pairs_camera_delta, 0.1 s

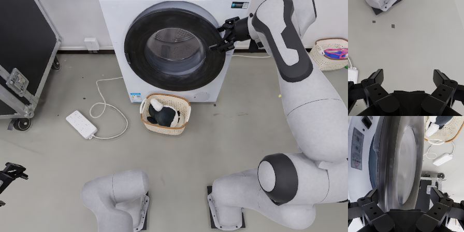R 162 -312 761, -72 -1 69, -30 91 -30, 85. L -545 251 636, -3 53 85, -45 76 -48, 85. Camera 1106, 1 -51 -86

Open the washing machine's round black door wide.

R: position x=-13 y=+73 z=-35 rotation rx=+0.5 ry=+1.4 rz=-0.7 | L: position x=+0 y=+0 z=+1
